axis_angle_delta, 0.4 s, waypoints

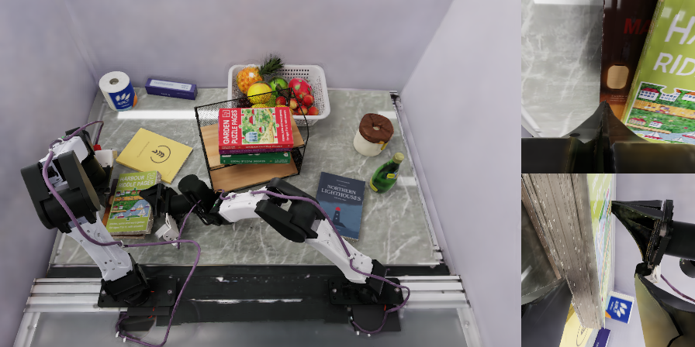R 255 305 69, -5 95 -29, -1 29 96, 65. L 267 450 41, -1 -1 -100, 4 -100 1, 0. Camera -187 9 973, 51 -3 -86, -2 -100 3

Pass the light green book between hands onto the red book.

right position: 0.0 0.0 -0.4; rotation: -0.98 0.15 0.15 0.3; gripper: 6.4
left position: -0.2 -0.8 -0.6; rotation: -0.80 0.56 -0.23 0.5
